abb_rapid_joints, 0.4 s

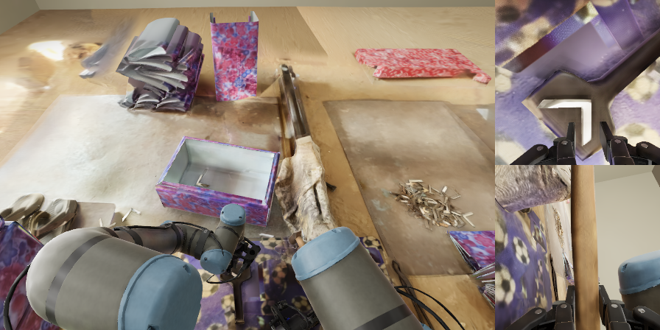R joints 19 -121 -132 -106 81 99, 144 -221 118, 50 -87 0, -15 -8 99, 28. L joints -110 -101 -135 -43 91 104, 290 100 45, -16 5 -99, -82 56 16, 30. Camera -80 52 1005, 68 -2 -73, -3 -100 0
T_ROB_R: MoveAbsJ [19.3,-120.8,-132.4,-105.9,80.9,99.4], vmax, fine, tool0;
T_ROB_R: g_MoveTo 27.6;
T_ROB_L: MoveAbsJ [-110.0,-100.6,-135.2,-42.7,90.9,103.8], vmax, fine, tool0;
T_ROB_L: g_MoveTo 30.2;

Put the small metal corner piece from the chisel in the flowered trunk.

T_ROB_R: g_MoveTo 0.0;
T_ROB_L: MoveAbsJ [-110.0,-101.1,-135.5,-42.0,91.0,102.3], vmax, fine, tool0;
